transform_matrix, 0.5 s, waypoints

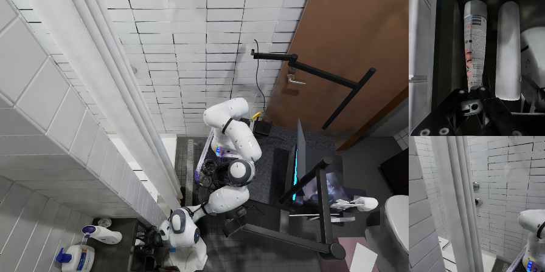R 290 676 -62, 87 28 -40, -30 95 0, 40. Camera -79 699 1120, 16 -55 -82, -96 -27 0
matrix: -0.384 -0.303 0.872 0.290 -0.126 0.953 0.275 0.676 -0.915 -0.004 -0.404 -0.062; gripper: 0.040

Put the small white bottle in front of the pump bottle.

matrix: -0.367 -0.313 0.876 0.309 -0.124 0.950 0.288 0.689 -0.922 -0.003 -0.387 -0.063
